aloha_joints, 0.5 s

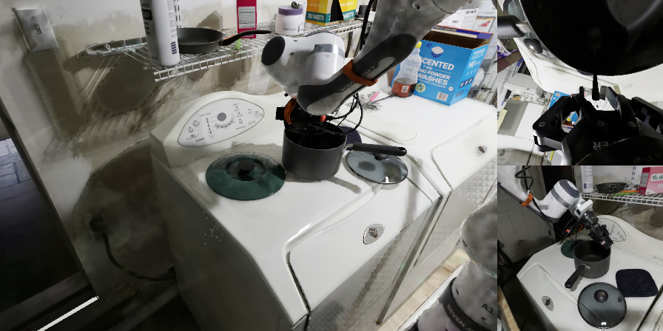R joints -18 7 16 -122 -62 119 104, 574 -182 162, 10 -75 -65, 93 30 -20, 48. Camera 10 526 567, 66 -48 -58, -59 -81 1
[-0.308, 0.130, 0.286, -2.126, -1.090, 2.078, 1.818, 0.54]

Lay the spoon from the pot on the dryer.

[-0.322, 0.129, 0.278, -2.130, -1.090, 2.116, 1.802, 0.00]
